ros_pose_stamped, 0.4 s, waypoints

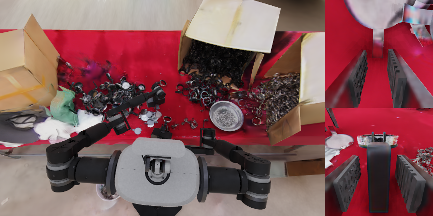R 418 -20 39, 87 -19 -45, -22 -97 -2, 36. L 591 65 22, -3 -1 -100, -40 92 0, 21. Camera -92 -10 1299, 47 1 -88, 7 -100 2
right_pose: {position: {x: 0.4178, y: -0.0205, z: 0.0395}, orientation: {x: 0.846, y: -0.102, z: 0.521, w: 0.049}}
right_gripper: {position: 0.0363}
left_pose: {position: {x: 0.5905, y: 0.0648, z: 0.0221}, orientation: {x: 0.206, y: -0.979, z: 0.002, w: 0.016}}
left_gripper: {position: 0.0211}

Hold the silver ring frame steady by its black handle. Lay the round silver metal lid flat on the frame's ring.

right_pose: {position: {x: 0.4170, y: -0.0200, z: 0.0397}, orientation: {x: 0.847, y: -0.101, z: 0.520, w: 0.048}}
right_gripper: {position: 0.0371}
left_pose: {position: {x: 0.5867, y: 0.0625, z: 0.0201}, orientation: {x: 0.206, y: -0.978, z: 0.003, w: 0.013}}
left_gripper: {position: 0.0206}
